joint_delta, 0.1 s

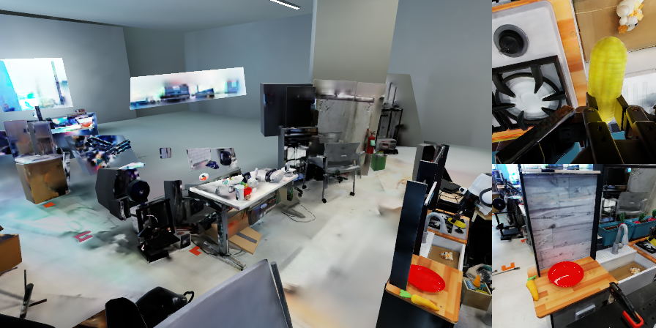R joints -51 52 17 -106 -21 170 -13, 575 -345 133, 28 -2 -96, 15 99 2, 21. Camera 553 1550 992, 65 -69 -33, -73 -69 0

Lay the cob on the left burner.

R441621574720494377343479
